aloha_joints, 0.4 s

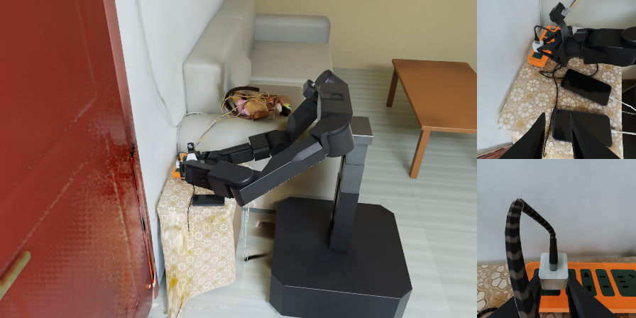R joints -35 -1 25 -46 -17 -23 8, 666 -129 55, 94 -7 -33, -7 -100 2, 26. L joints 69 -32 -83 62 65 -44 -21, 559 83 185, 21 -76 -61, -96 -26 -1, 26. Camera 162 1500 1239, 11 -82 -56, -99 -14 0
[1.211, -0.559, -1.446, 1.077, 1.128, -0.760, -0.375, 0.26, -0.612, -0.019, 0.432, -0.809, -0.292, -0.397, 0.144, 0.26]

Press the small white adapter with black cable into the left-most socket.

[1.211, -0.559, -1.446, 1.077, 1.128, -0.760, -0.375, 0.27, -0.599, -0.026, 0.424, -0.767, -0.309, -0.389, 0.130, 0.13]
